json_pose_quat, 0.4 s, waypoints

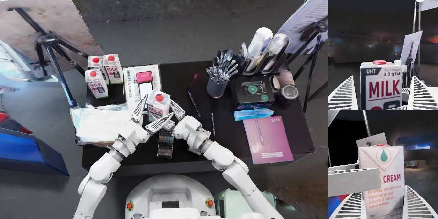R 487 39 327, 69 72 0, 72 -69 -8, 85. L 468 40 379, 77 -64 4, -64 -77 -1, 118. Camera 27 20 1324, 41 0 -91, -3 -100 -1
{"right": {"position": [0.487, 0.039, 0.327], "rotation": [0.301, -0.662, -0.252, -0.639], "gripper": 0.085}, "left": {"position": [0.468, 0.040, 0.379], "rotation": [0.243, 0.650, -0.239, 0.679], "gripper": 0.118}}

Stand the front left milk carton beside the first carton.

{"right": {"position": [0.492, 0.029, 0.328], "rotation": [0.303, -0.660, -0.252, -0.639], "gripper": 0.044}, "left": {"position": [0.443, 0.074, 0.372], "rotation": [0.240, 0.654, -0.236, 0.678], "gripper": 0.120}}
